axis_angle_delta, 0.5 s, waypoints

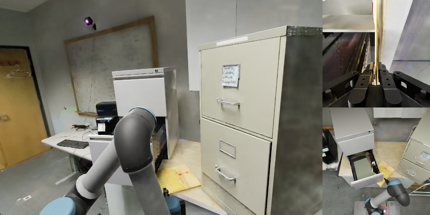R 482 -119 10, 76 65 -1, 0 -1 -100, 7. Camera -190 -596 690, 80 55 -23, 55 -83 -8

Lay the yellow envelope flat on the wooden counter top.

position: 0.4 0.3 -0.6; rotation: 0.89 0.46 -0.03 0.2; gripper: 0.0
